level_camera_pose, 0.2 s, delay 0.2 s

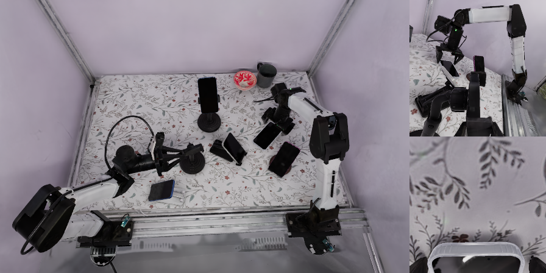R 332 957 543, 1 100 -1, 74 -1 -67, 94. L -81 770 325, 97 3 24, 23 -41 -88, 24. Camera 971, 0 89 46, 100 -1 0
R583739386501600499574499433094 L480692331597503524523459412024

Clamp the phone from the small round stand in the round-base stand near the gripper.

R583729385503600502574499432094 L480692331597503524523459412000
